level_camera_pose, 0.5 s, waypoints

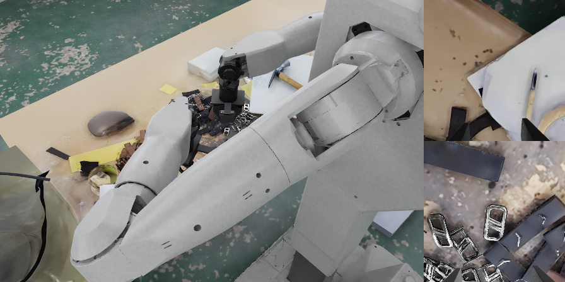R 49 983 948, -1 100 0, -100 -1 6, 44. L -76 943 716, 0 100 0, -32 0 -95, 32. Camera 1049, 0 76 65, 100 0 0
R512746487499600500400499506044 L481736429500600500468500405032

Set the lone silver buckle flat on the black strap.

R513749487500600499400500505045
